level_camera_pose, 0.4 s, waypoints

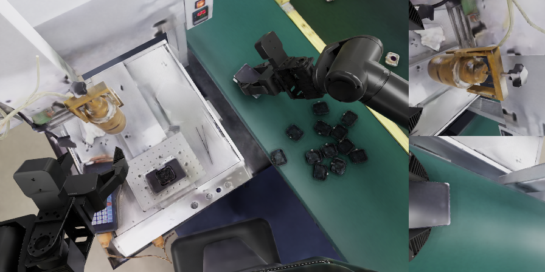R 138 727 371, -44 81 39, 66 0 75, 60. L -227 543 113, -7 59 81, 99 -2 11, 94. Camera 754, 0 97 25, 100 0 0
R534682343456581539566500575060 L443636278493559581599498511094

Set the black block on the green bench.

R535683343456581539567500575047
